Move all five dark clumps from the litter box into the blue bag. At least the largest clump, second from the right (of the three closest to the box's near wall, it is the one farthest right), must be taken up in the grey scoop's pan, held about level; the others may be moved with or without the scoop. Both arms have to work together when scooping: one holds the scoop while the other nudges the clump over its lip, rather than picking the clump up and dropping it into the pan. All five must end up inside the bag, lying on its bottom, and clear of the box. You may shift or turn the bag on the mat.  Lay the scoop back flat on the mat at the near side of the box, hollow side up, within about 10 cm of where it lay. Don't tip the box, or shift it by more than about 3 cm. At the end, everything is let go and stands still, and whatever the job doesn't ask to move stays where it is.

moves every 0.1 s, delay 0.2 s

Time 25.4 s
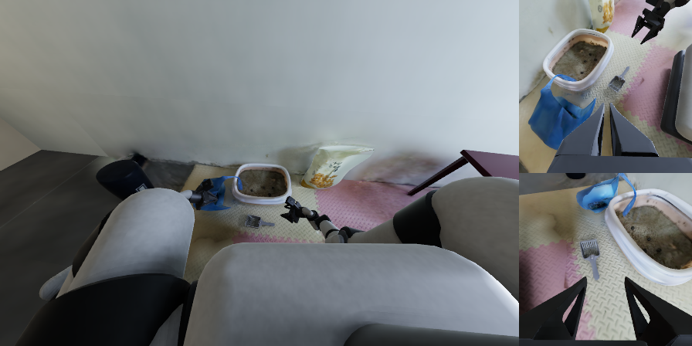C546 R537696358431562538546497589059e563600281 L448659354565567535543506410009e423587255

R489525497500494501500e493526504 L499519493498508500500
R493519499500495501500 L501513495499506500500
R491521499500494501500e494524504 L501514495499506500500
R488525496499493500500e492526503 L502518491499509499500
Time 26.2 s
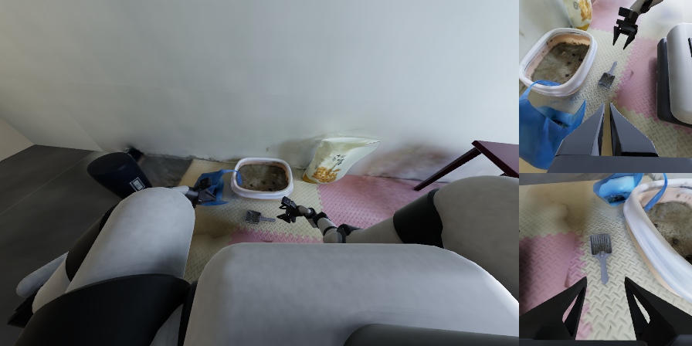C546 R531694356425561525531499595059e563600283 L450652350572567519523503403009e420583257

R493518500500495500500 L501512495499506500500
R494514500501495501500 L501511496499505500500
R494512500501496500500 L501508497500504500500
R495511500500497500500 L501507497500504500500
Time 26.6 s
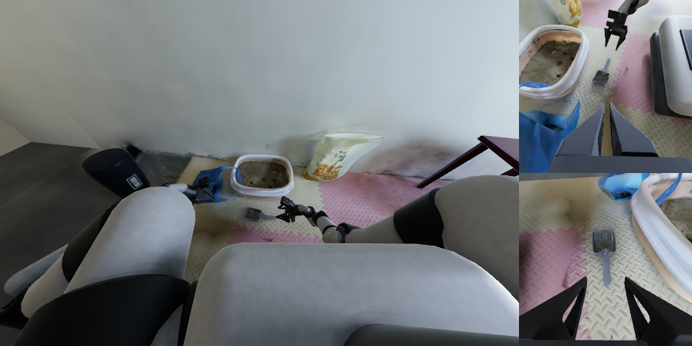C546 R531689353424561522528500596059e564596281 L451646345573568512515501401009e419577255

R495509500 L501506497500504500500
R495508500500497500500 L500505498500503500500
R495508500500497500500 L500505498499503500500
R496508500 L500505497499503500500
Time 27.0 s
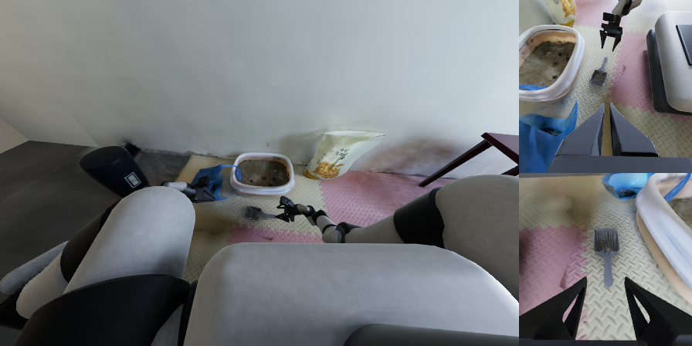C546 R531689350422560519523500597059e566596279 L454644341573568509511501401009e421576253

R497505500 L501503499
R497503500
R498501501
hold
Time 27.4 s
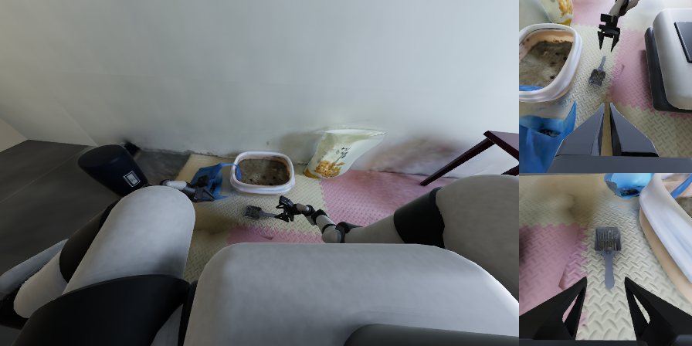C546 R527689352422560517522500598059e563597282 L450644343573568507509500400009e418576255

hold
hold
hold
hold
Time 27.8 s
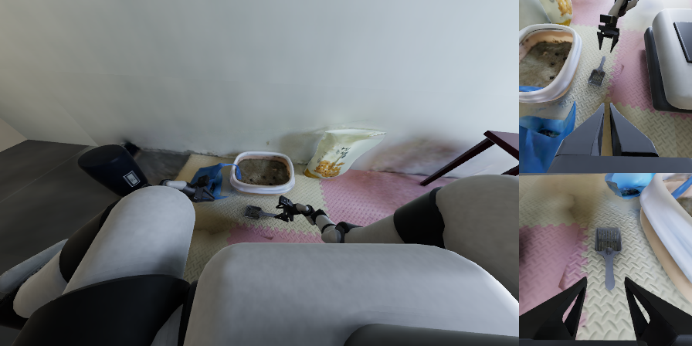C546 R527689352422560517521500598059e562598282 L450644342573568507509500400009e417576255

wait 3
R492512502500501500493
R493514503500499503493
R489520505501500504500 L498505499
R494517505501500503500 L497510497
R496514504e494520501 L500508497
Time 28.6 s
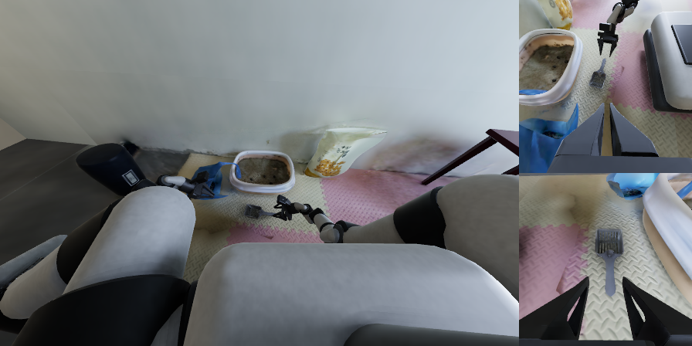C546 R521692352421559516520500598052e558601282 L448641343573568506507502400009e412577255

R494516506501501503500
R490520505501500503500 L501493503
R490520506501500504500 L499496503
R495518503501500503500
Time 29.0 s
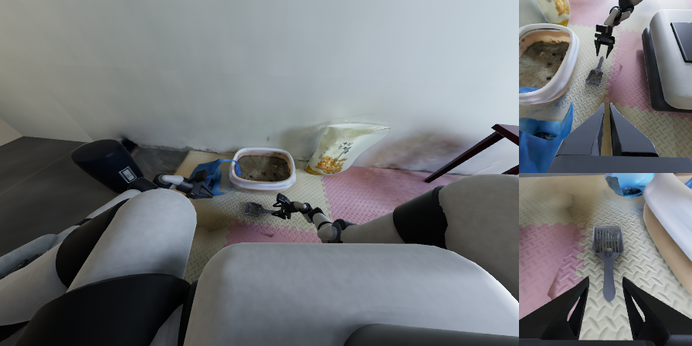C546 R520690353419557516520500598052e559600282 L450637340573568506508500400009e413573251

R499515504 L503504497
R499512504 L503498498
R498510504 L501493501
R498509504 L500495502
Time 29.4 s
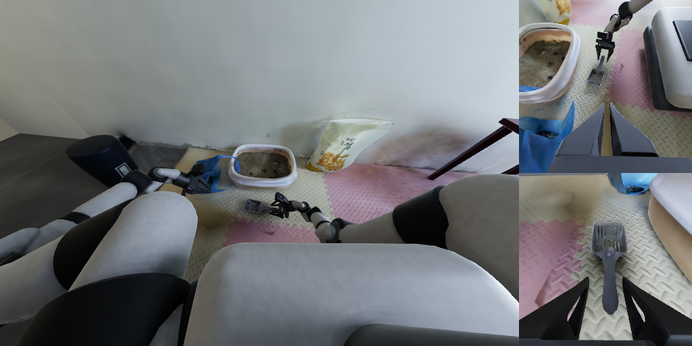C546 R519686356418555517521500598052e557597284 L450628345573568505506500400009e409566256

R499506504 L501497501
R500506504501501501500 L502497500
R500506504 L500496500
R500507504
